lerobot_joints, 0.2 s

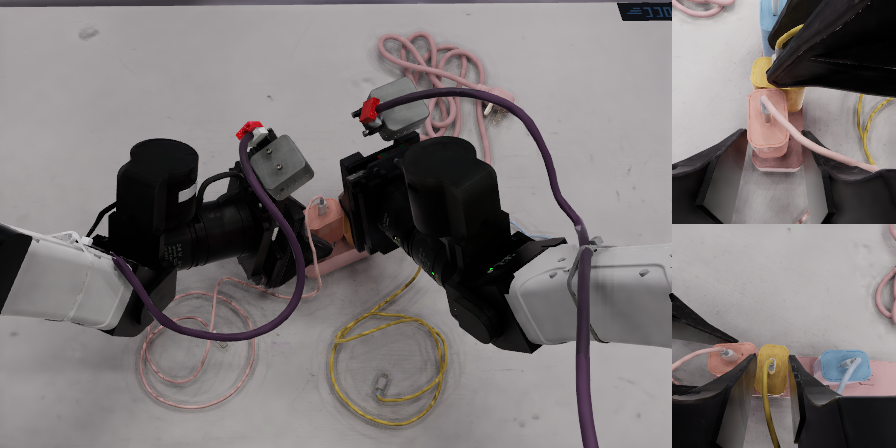R joints 35 102 47 34 7 3, 406 -47 93, 83 43 -35, 46 -89 0, 25. L joints -27 115 52 41 35 12, 390 2 53, 41 -86 -30, -90 -43 2, 44. Camera -85 9 760, 56 -4 -83, -5 -100 1
{"right_j1.pos": 34.9, "right_j2.pos": 101.6, "right_j3.pos": 47.3, "right_j4.pos": 33.7, "right_j5.pos": 7.0, "right_j6.pos": 3.1, "right_grip.pos": 29, "left_j1.pos": -26.8, "left_j2.pos": 115.0, "left_j3.pos": 51.9, "left_j4.pos": 41.3, "left_j5.pos": 35.4, "left_j6.pos": 11.8, "left_grip.pos": 51}

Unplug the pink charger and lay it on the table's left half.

{"right_j1.pos": 34.8, "right_j2.pos": 101.5, "right_j3.pos": 47.2, "right_j4.pos": 33.3, "right_j5.pos": 6.9, "right_j6.pos": 3.1, "right_grip.pos": 29, "left_j1.pos": -27.8, "left_j2.pos": 116.7, "left_j3.pos": 53.1, "left_j4.pos": 44.3, "left_j5.pos": 32.7, "left_j6.pos": 10.2, "left_grip.pos": 51}
